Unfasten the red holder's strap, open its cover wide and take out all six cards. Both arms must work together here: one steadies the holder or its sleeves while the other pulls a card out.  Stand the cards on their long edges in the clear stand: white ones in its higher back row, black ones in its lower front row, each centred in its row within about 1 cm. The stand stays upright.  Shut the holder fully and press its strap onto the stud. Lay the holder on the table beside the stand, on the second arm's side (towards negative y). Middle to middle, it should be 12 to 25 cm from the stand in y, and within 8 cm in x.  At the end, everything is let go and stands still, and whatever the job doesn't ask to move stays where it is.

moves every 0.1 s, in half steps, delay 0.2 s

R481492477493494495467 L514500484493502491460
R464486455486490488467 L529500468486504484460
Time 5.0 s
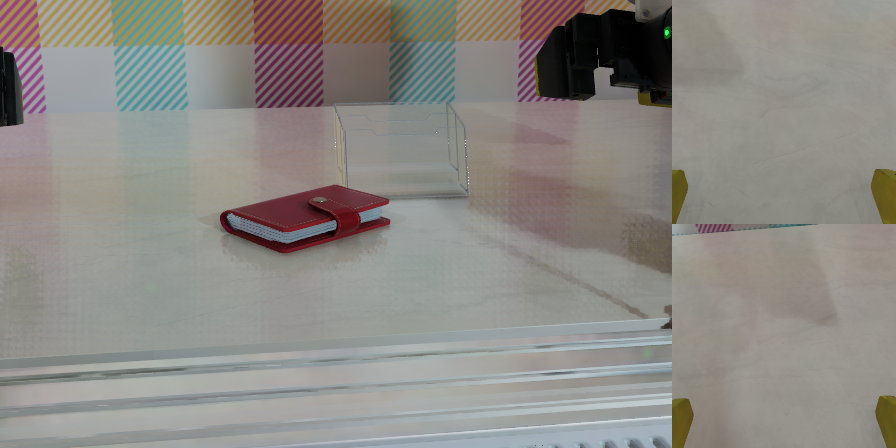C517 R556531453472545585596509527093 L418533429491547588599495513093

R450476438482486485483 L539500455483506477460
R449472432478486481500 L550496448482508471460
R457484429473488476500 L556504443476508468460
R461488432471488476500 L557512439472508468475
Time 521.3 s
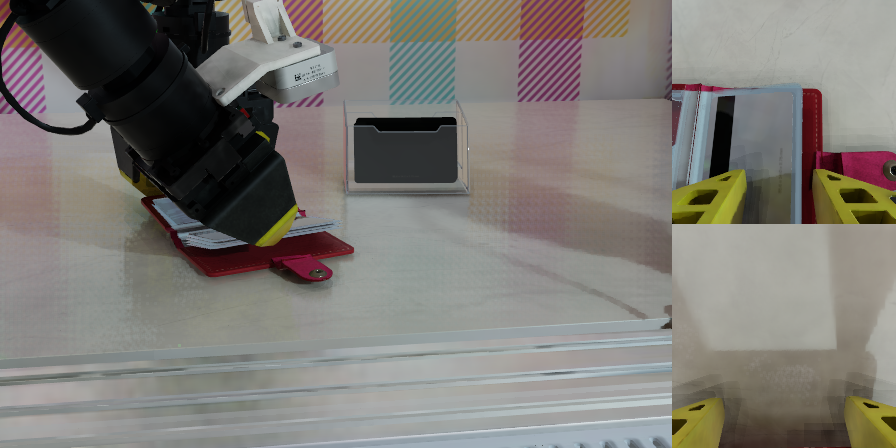C517 R472551422502600505586495550061 L487541390554575538549509413033

L504496499
hold
hold
hold
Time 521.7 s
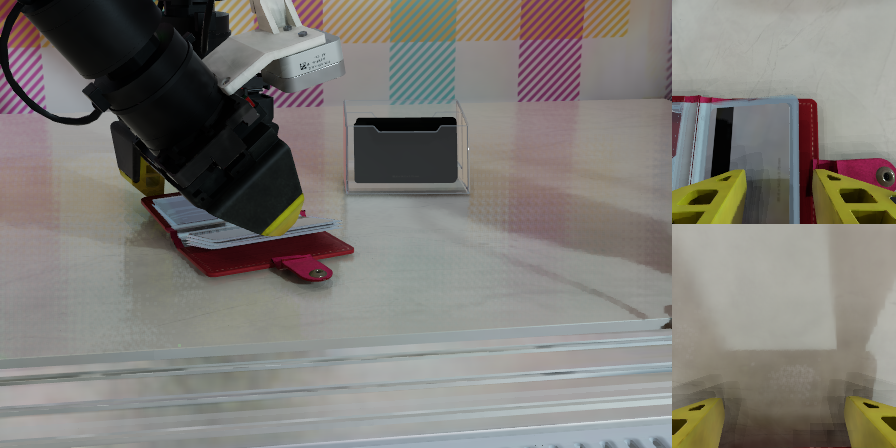C517 R472551422502600505586495550061 L488540390555576535547507412033

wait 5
L497498506
L497496508
L497498506
hold
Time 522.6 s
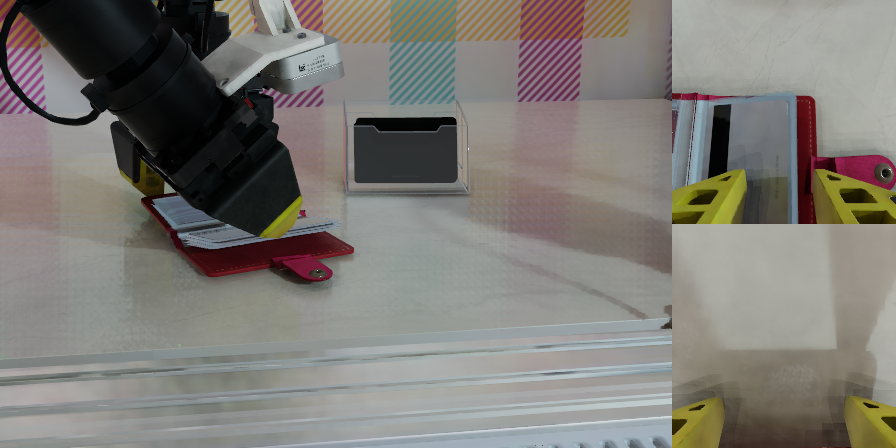C517 R472551422502600505586495550061 L487540390555576535547507412033

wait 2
R500498498 L500500500
R503498496 L497500504
R503498496 L497502506
R501496496 L497502506
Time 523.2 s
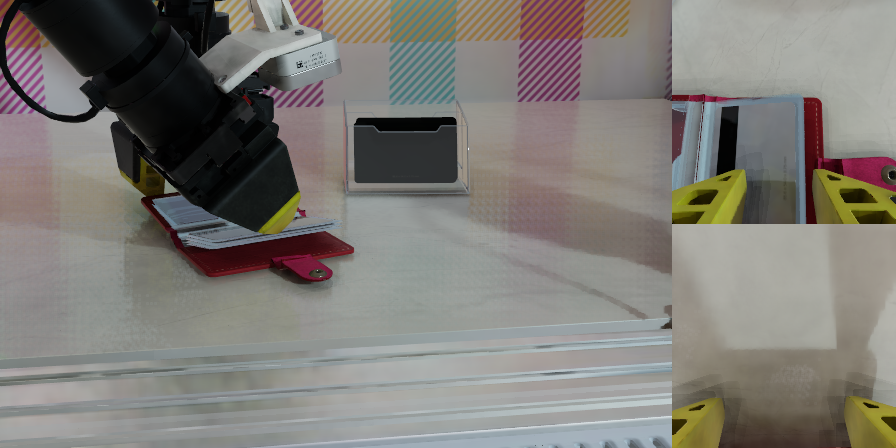C517 R472551422502600505586495550060 L487540391555575535547507412033

R498494498 L497502506
R498494498 L497504506
R498494498 L497504506
R498494498 L497506504
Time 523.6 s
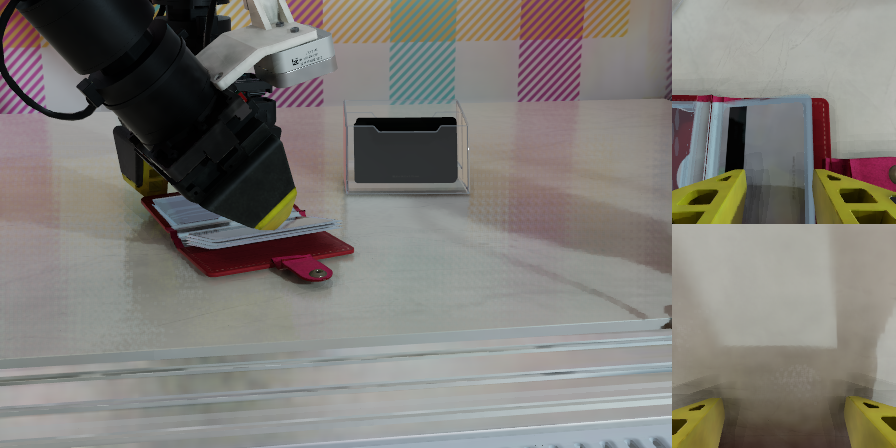C517 R473552422503600505586495550060 L487539392556575536547507412033

R498494498 L497508504
R498494498 L495508503
R498494498 L495510505
R498494498 L495510505
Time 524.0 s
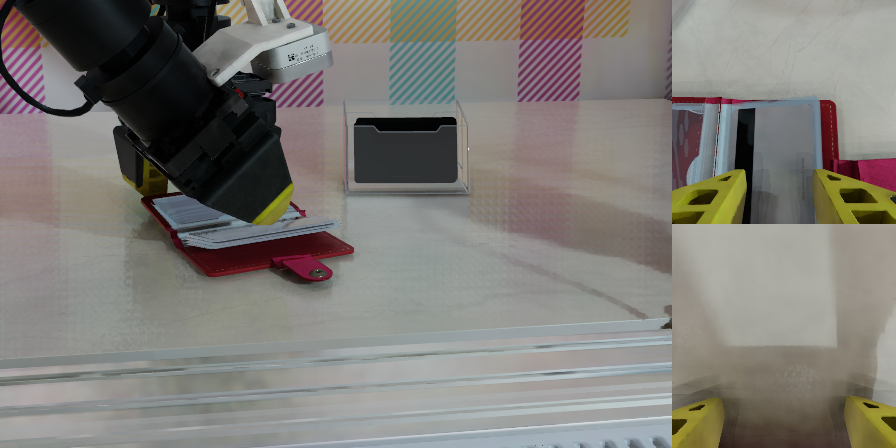C517 R473552422503600505586495550060 L486539393556575536547507412033

R498494498 L497512504
R498494498 L497512504
R498494498 L498512502
R498494498 L497510504
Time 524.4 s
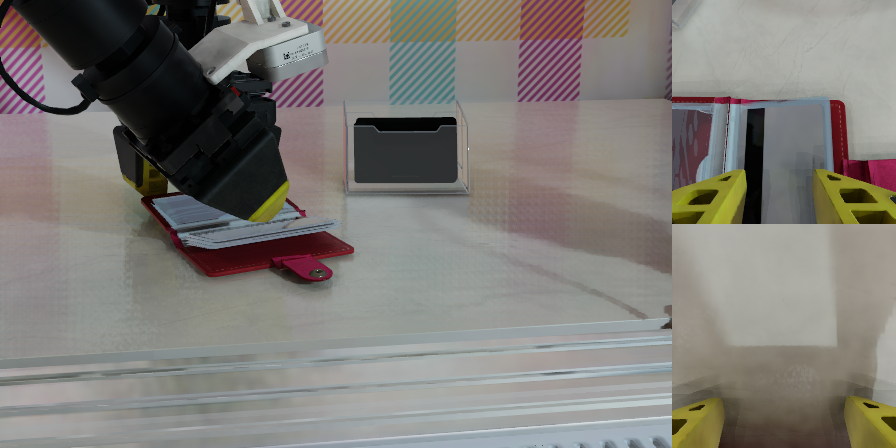C517 R473552422503600505586495550060 L485539394556575536547507412033

R498494498 L498510502
R498494498 L500510500
R498494498 L500510498
R498494498 L500510498
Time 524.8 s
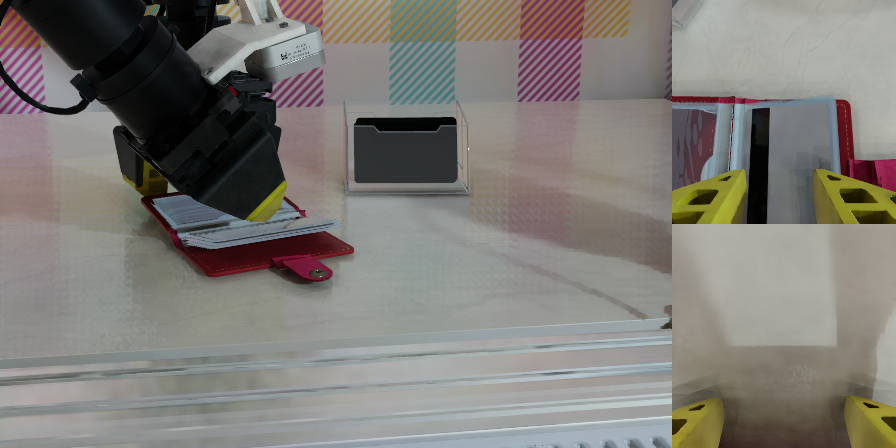C517 R473552422503600505586495550060 L485539395556575536547507412033

R498494498 L500510498
R498494498 L500510498
R498494498 L500506498
R498494498
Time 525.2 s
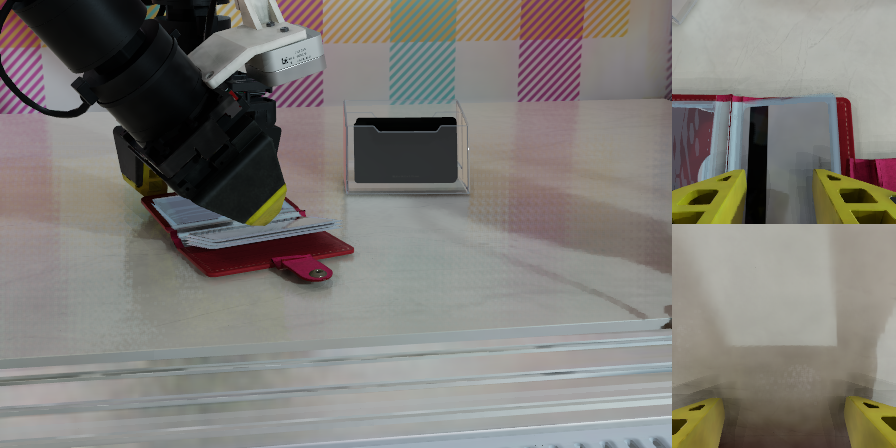C517 R473552422503600505586495550060 L485540395556575535547507412033

R498494498
R498492498 L503498490
R498490498 L508496483
R498488498 L508496483
R498488498 L509496481
R498488498 L507494481
R498488498 L505496478
